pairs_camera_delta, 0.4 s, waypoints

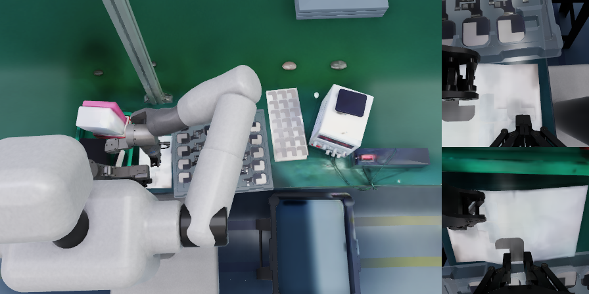R -209 36 1229, 1 27 96, -2 -96 27, 16. L -241 116 1248, 63 19 76, 3 96 -27, 0. Camera 1243, -1 -27 -96

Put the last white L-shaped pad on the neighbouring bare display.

R: position x=+150 y=+16 z=-25 rotation rx=+7.2 ry=-1.1 rz=-2.9 grip=-6
